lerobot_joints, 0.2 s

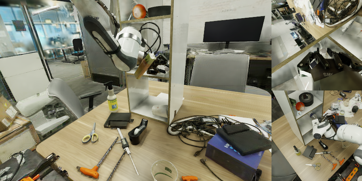R joints 5 37 -3 -94 -94 145 59, 811 -50 352, 67 -58 -47, -1 62 -78, 37. Camera 118 -332 563, 74 54 -41, 56 -83 -7
{"j1.pos": 5.3, "j2.pos": 36.6, "j3.pos": -3.1, "j4.pos": -94.2, "j5.pos": -94.1, "j6.pos": 144.9, "j7.pos": 59.0, "grip.pos": 47}

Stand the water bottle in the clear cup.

{"j1.pos": 4.4, "j2.pos": 37.0, "j3.pos": -2.9, "j4.pos": -93.6, "j5.pos": -93.5, "j6.pos": 147.1, "j7.pos": 58.2, "grip.pos": 0}
